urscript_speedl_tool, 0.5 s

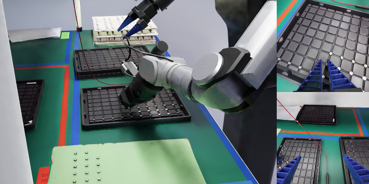R -61 386 1306, -78 58 -23, -27 2 96, 103. L -35 577 1062, -37 71 60, 85 0 52, 15. Camera 616, 0 44 90, 100 0 0

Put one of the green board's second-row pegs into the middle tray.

speedl(in_tool([0.000, 0.000, 0.000, 0.00, 0.00, 0.00]), a=5) # right
rq_move(0) # right
speedl(in_tool([-0.055, -0.101, -0.071, 0.17, 0.00, -0.17]), a=5) # left
rq_move(204) # left
